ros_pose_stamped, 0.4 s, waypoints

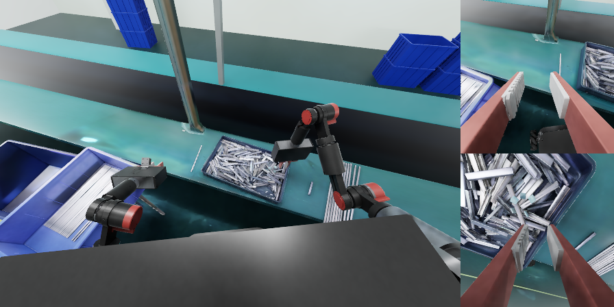R 461 -290 114, 0 0 -100, 1 -100 0, 22. L 469 263 191, 78 -9 -61, -10 -99 1, 30. Base. Head -6 54. Camera 106 -7 743, 58 -5 -81, -9 -100 0
right_pose: {position: {x: 0.4607, y: -0.2897, z: 0.1142}, orientation: {x: 1.000, y: 0.006, z: -0.002, w: 0.001}}
right_gripper: {position: 0.0216}
left_pose: {position: {x: 0.4688, y: 0.2631, z: 0.1909}, orientation: {x: 0.897, y: -0.045, z: 0.439, w: 0.026}}
left_gripper: {position: 0.0301}
base: {forward: 0.0000, left: 0.0000, turn_left: 0.000}
head: {pan: -0.098, tilt: 0.947}

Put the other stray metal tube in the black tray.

right_pose: {position: {x: 0.4510, y: -0.3054, z: 0.0973}, orientation: {x: 0.999, y: -0.042, z: -0.004, w: -0.009}}
right_gripper: {position: 0.0217}
left_pose: {position: {x: 0.4688, y: 0.2634, z: 0.1909}, orientation: {x: 0.897, y: -0.045, z: 0.439, w: 0.025}}
left_gripper: {position: 0.0297}
base: {forward: 0.0000, left: 0.0000, turn_left: 0.003}
head: {pan: -0.098, tilt: 0.946}
